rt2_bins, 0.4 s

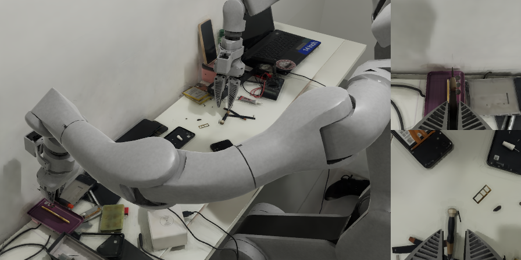R 509 -274 62, -4 20 -98, 97 23 1, 29. L 661 367 85, 38 1 -93, 0 -100 0, 11. Camera -79 780 926, 43 -64 -63, -83 -55 -1

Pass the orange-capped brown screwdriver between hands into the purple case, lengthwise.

0 125 133 103 129 128 122 207 128 128 108 128 127 130 248
